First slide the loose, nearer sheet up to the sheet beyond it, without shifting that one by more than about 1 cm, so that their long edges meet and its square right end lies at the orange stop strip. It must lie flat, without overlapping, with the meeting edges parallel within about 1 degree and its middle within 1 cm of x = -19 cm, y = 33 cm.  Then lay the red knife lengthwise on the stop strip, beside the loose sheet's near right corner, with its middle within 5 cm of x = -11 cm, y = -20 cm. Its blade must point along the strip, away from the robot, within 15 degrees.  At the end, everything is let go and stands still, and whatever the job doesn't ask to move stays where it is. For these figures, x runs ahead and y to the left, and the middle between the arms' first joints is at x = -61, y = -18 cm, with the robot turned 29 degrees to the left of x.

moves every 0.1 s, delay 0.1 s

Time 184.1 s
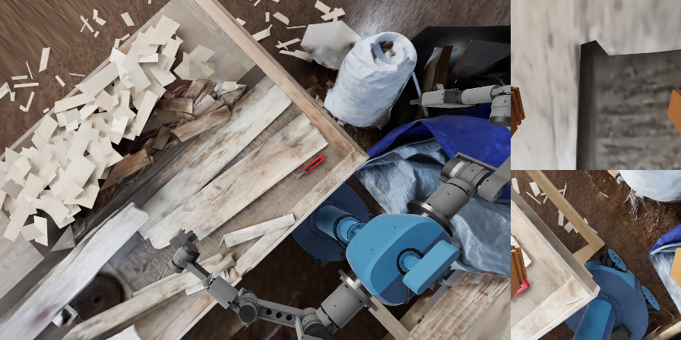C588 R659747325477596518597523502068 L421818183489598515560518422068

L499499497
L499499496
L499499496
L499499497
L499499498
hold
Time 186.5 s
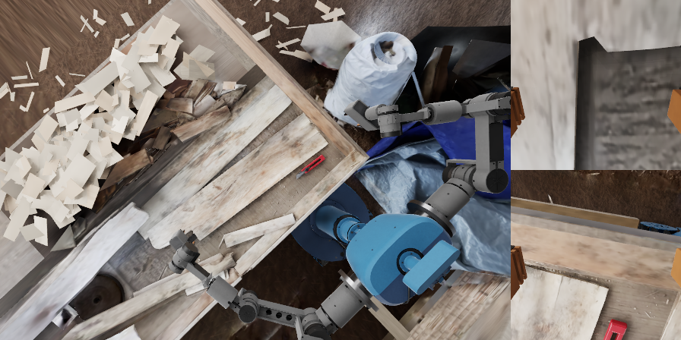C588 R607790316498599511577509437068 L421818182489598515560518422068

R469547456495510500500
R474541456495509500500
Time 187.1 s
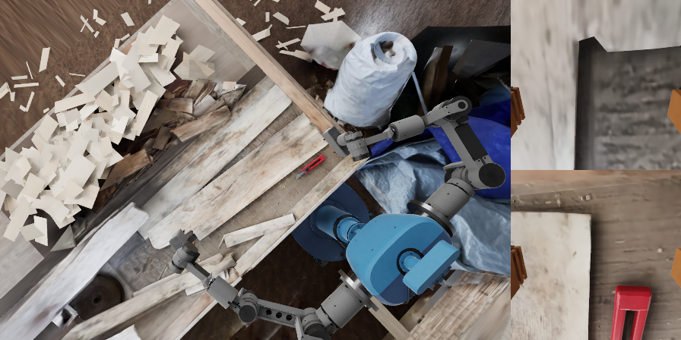C588 R590816290499600501563501422068 L421818182489598515560518422068

R497503494
R500500499
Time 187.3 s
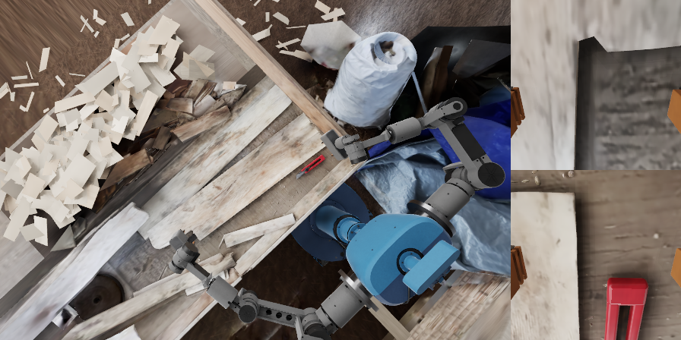C588 R590817289499600500562501421068 L421818182489598515560518422068

hold
hold
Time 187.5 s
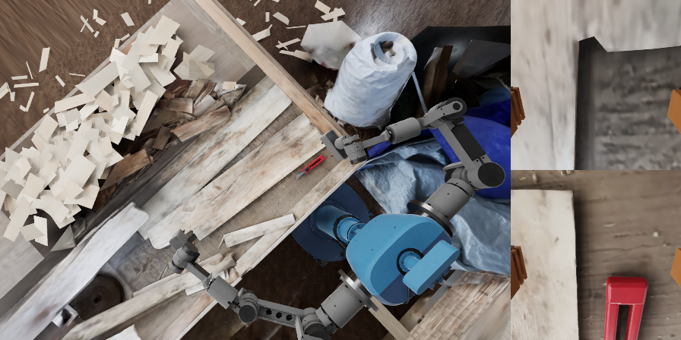C588 R590817289499600500562501421068 L421818182489598515560518422068

hold
R499501500500500500460 L500501500500500501460
R500502500500500500460 L499502500500500501460
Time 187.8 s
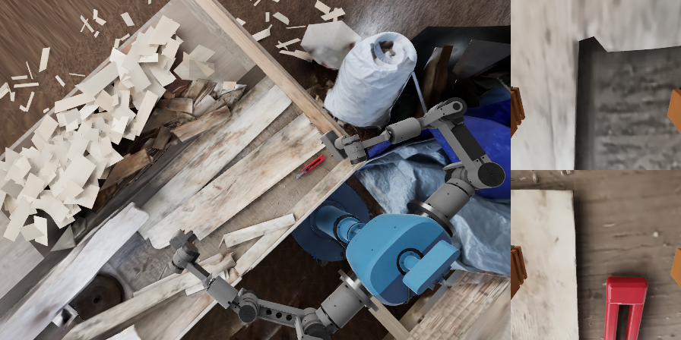C588 R590817289499600500562501421055 L421818182489598515560518422056

R500502501500500500460 L499502500500501500460
R500503500500500500468 L499502499500500500468
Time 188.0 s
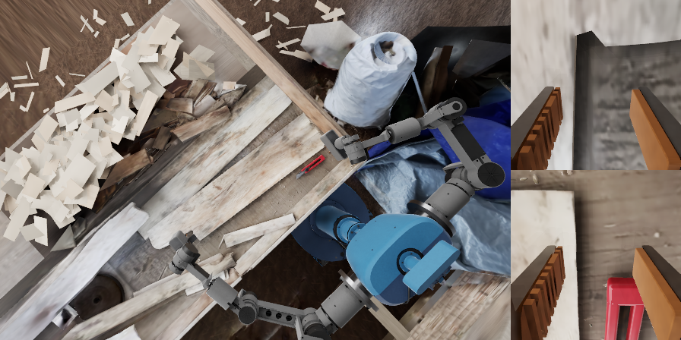C588 R590817289499600500562501421019 L420818181489598515560519422019

R500503499500500500494 L500502501500500500494
R500502500 L499503500
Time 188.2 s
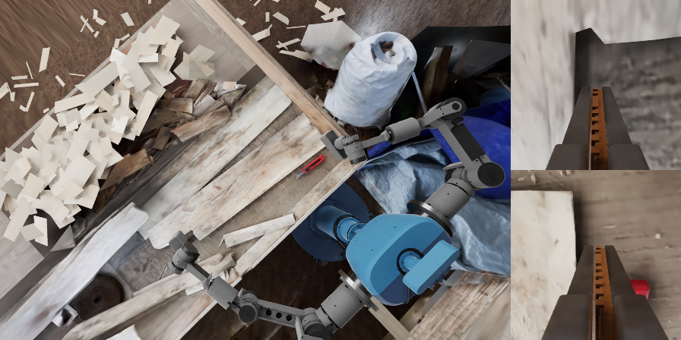C588 R590818289499600500562501421000 L420818181489598514560518422000

R500502500 L499503501
R500503500 L499502501
